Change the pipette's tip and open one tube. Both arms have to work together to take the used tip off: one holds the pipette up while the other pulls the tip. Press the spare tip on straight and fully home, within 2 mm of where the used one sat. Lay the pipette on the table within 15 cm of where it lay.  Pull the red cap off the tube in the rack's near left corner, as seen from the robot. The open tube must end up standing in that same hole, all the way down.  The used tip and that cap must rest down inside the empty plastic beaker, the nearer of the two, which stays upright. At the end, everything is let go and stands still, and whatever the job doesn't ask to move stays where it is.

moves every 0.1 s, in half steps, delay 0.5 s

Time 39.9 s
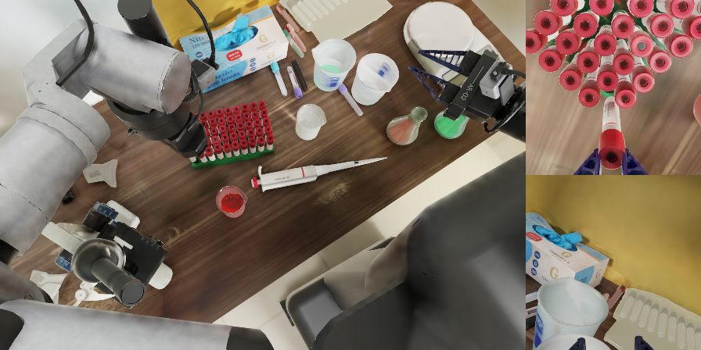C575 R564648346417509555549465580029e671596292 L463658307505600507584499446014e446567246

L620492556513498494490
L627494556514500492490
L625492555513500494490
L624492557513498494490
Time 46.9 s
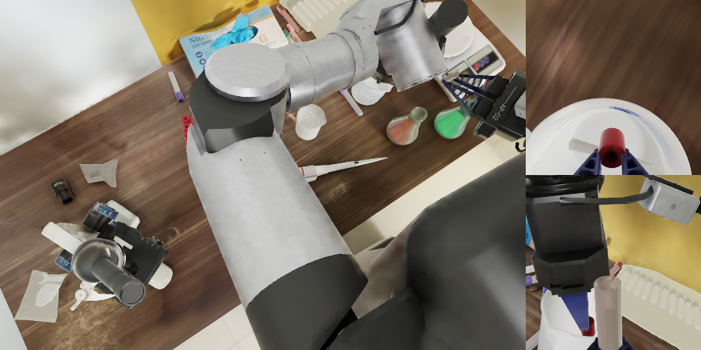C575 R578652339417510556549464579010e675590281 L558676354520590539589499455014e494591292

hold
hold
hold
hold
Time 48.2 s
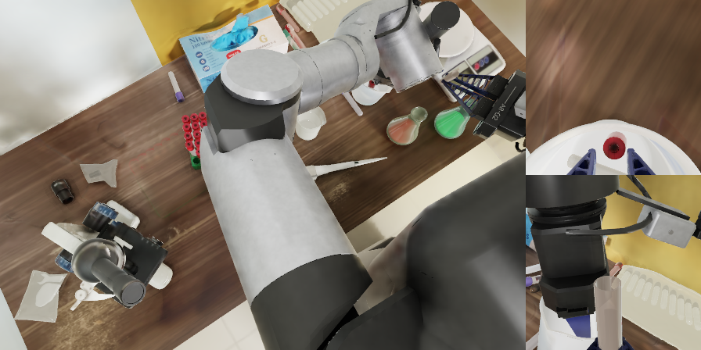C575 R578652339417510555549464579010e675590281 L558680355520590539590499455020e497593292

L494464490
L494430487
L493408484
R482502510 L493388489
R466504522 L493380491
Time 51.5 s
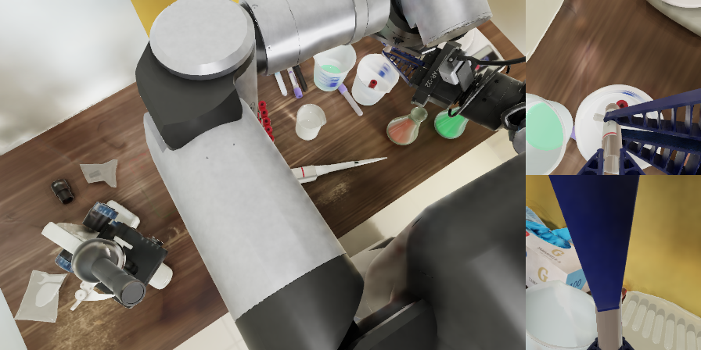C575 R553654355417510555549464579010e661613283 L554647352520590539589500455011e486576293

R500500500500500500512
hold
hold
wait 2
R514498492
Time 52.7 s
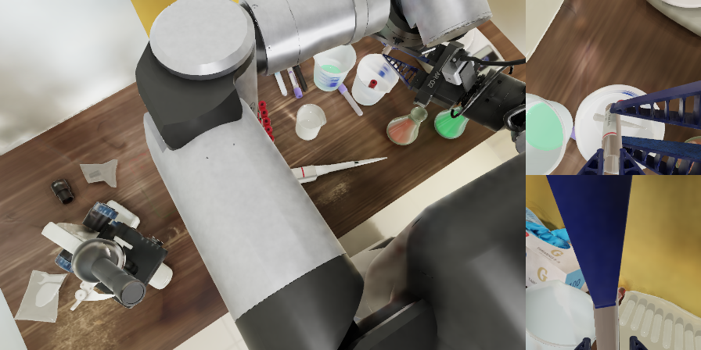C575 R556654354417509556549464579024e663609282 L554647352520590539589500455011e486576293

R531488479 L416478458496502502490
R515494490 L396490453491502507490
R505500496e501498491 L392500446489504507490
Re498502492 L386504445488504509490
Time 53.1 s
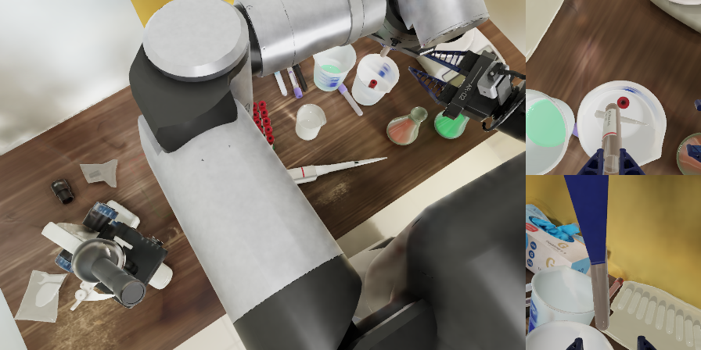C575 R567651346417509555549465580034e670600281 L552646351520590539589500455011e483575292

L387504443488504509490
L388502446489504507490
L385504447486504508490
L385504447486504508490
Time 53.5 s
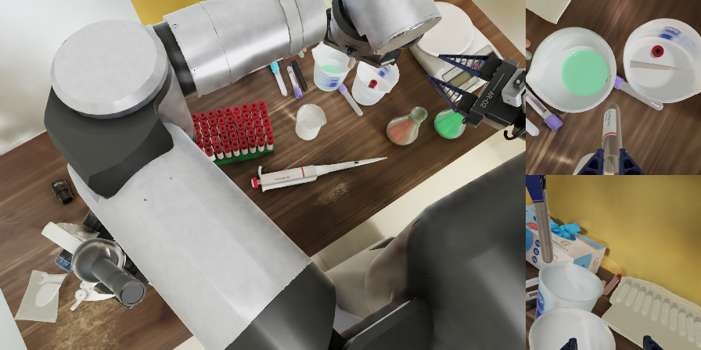C575 R572648343417509555549464580039e673593280 L534643342518592534589500454011e470572283

L385504447488504509490
L384504446488502509490
L386504445488502509490
L390508450489502507490
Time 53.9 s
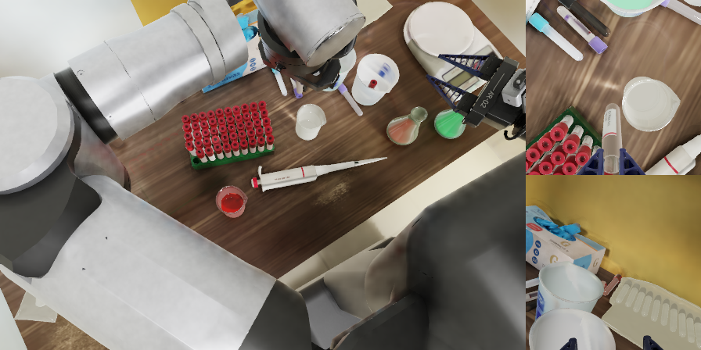C575 R572648343417509555549465580039e673594279 L510644331513596525587501450011e457568270

L400510453490502506490
L418520461493500505490
L433528468
L453530477
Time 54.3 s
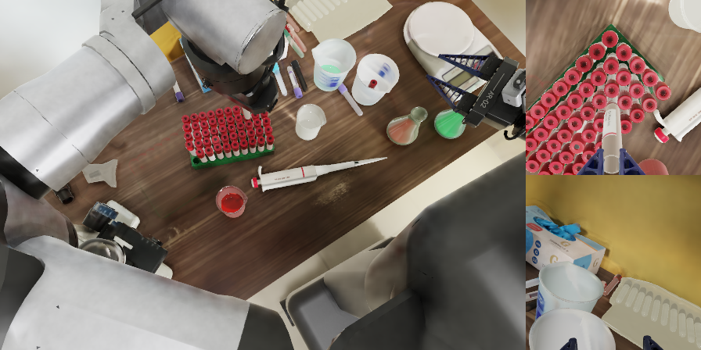C575 R572648343417509555549465580039e673594279 L487645320508598516585502447011e450564257

L462526482
L482514492
L491504495
hold
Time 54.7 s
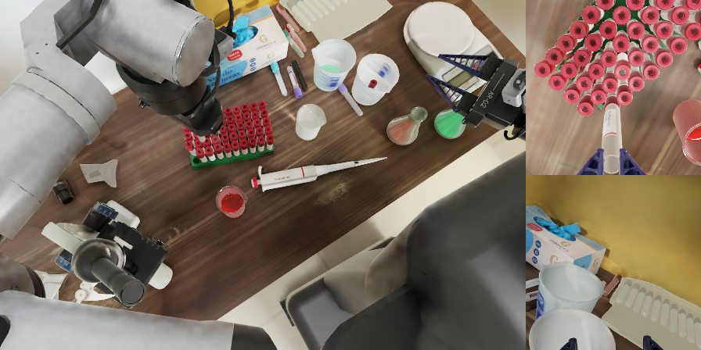C575 R572648343417509555549464580039e673594279 L469648311504599510583502445011e447563247

hold
L499512502498500499490
L499526502498500496490
L502546501
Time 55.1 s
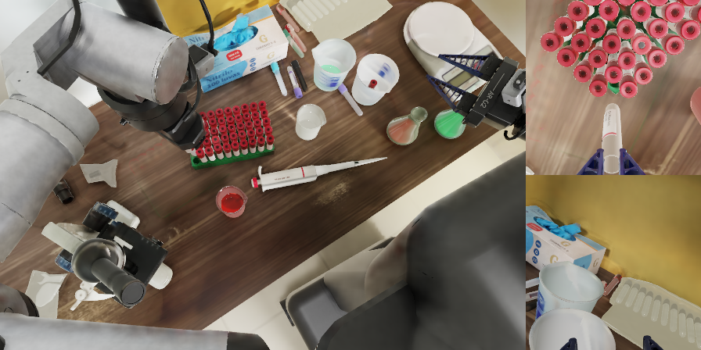C575 R572648343417509555549464580039e673594279 L463652308504599510584502445011e446564244

L501558498
L502560497
L499556497
L499542497
L499530497
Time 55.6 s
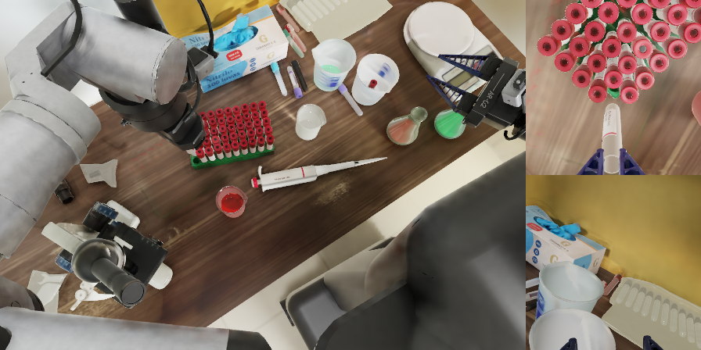C575 R572648343417509555549464580039e673594279 L463656309505599509584501445011e446566245

L498526499
L500526500
L501526498
L500524500
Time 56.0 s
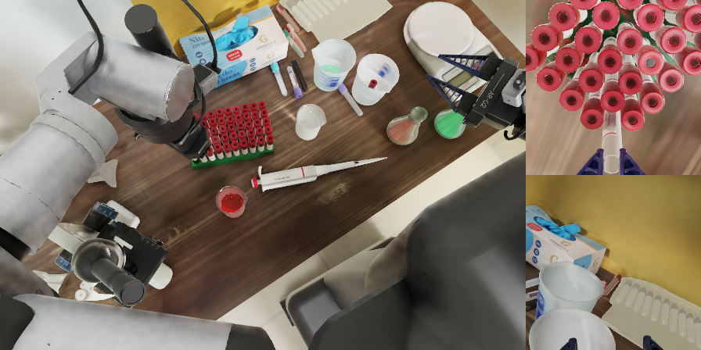C575 R572648343417509555549464580039e673594279 L463667309506599509584500445011e447571247

L498514499
L498504499
hold
hold
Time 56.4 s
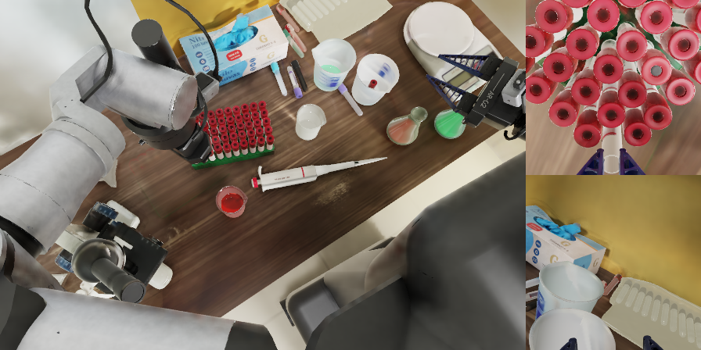C575 R572648343417509555549464580039e673594279 L463672309506599509584500445011e447574247

L500500500500500500514
L500500500500500500509
L500500500500500500506
hold
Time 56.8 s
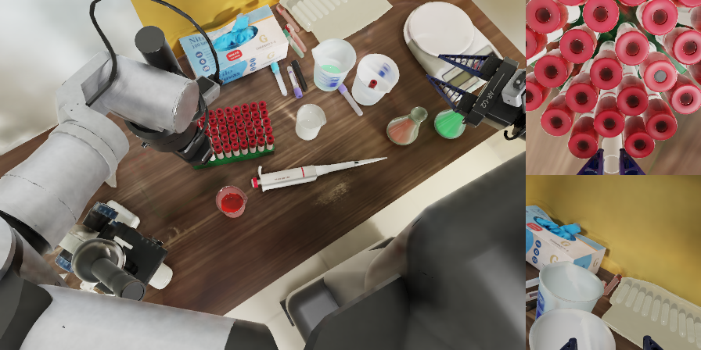C575 R572648343417509555549464580039e673594279 L463675308506599509584500445011e447575248

hold
hold
L500480500
L500458500
L491434492500500500510
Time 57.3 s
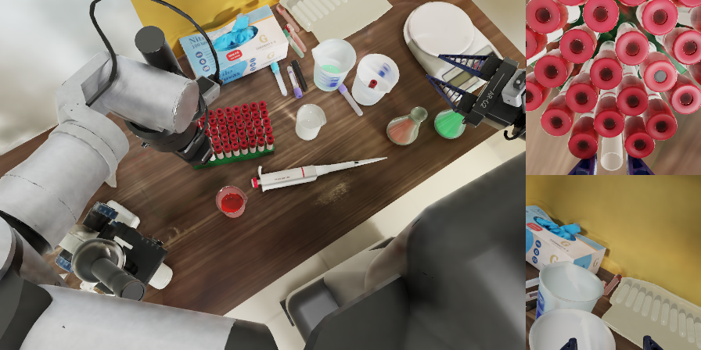C575 R572648343417509555549464580039e673594279 L463675308506599509584500445020e447575248

L484426479500502500510
L483440478502502501512
L487458483502500501507
L494478490
L498490499
L503496502
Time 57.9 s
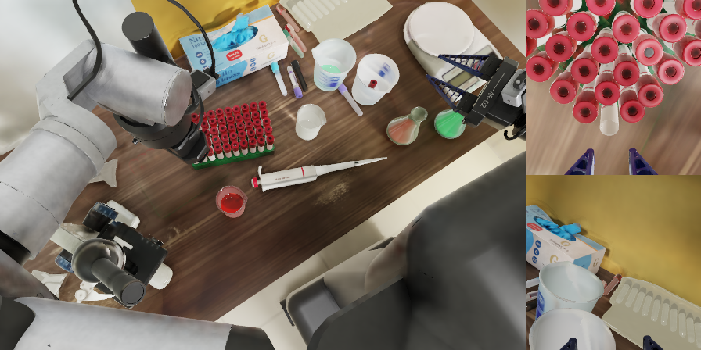C575 R572648343417509555549464580039e673594279 L462666306506600508584499446025e446570245

L501496503
hold
hold
hold
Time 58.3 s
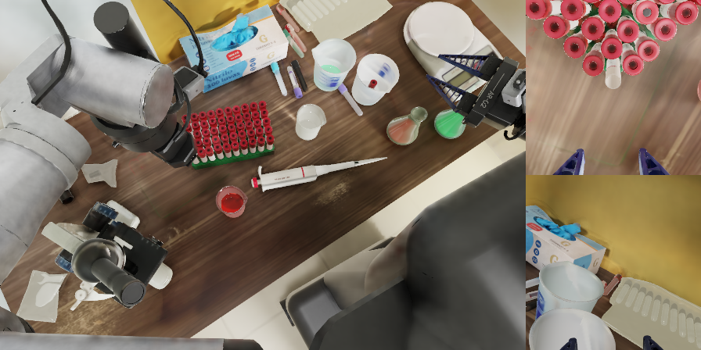C575 R572648343417509555549464580039e673594279 L459659303506600508584500446034e445565240

hold
hold
hold
hold
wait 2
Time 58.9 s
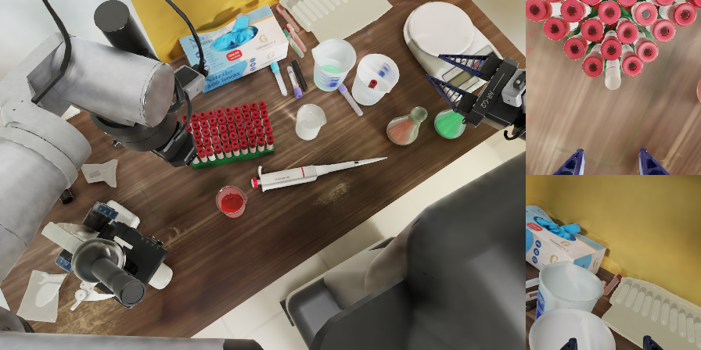C575 R572648343417509555549464580039e673594279 L459659303506599508584500446034e445565240

hold
hold
hold
hold
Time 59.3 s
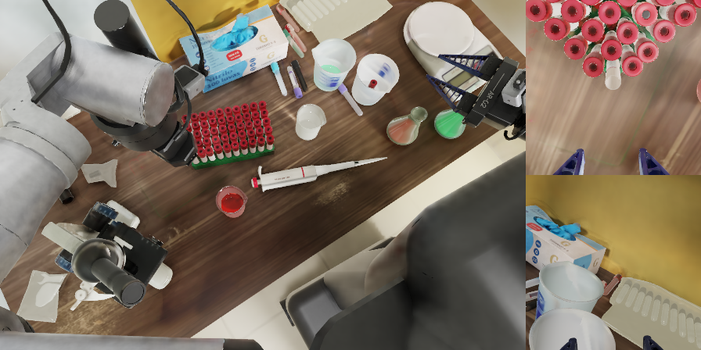C575 R572648343417509555549464580039e673594279 L459659303506599508584500446034e445565240

hold
hold
hold
hold
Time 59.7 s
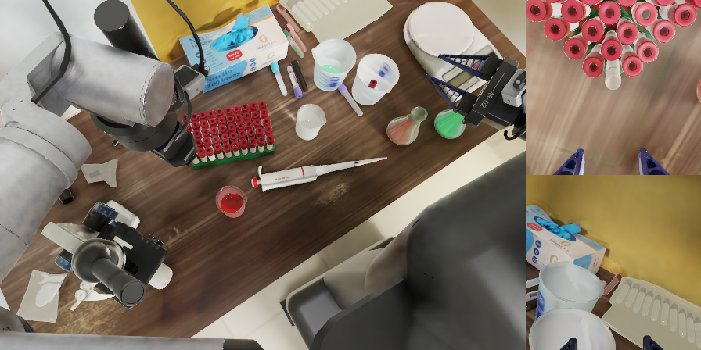C575 R572648343417509555549464580039e673594279 L459659303506599508584500446034e445565240

done
